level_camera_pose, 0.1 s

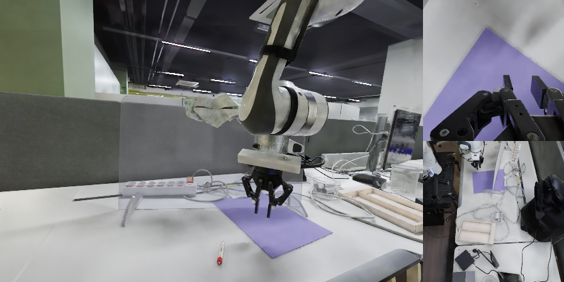R 158 243 462, -3 100 -1, -89 -2 46, 30. Camera 330, 1 12 99, 100 -5 0
R540561366497600499411498546030

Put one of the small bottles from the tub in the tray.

R549556367496600496417498555030
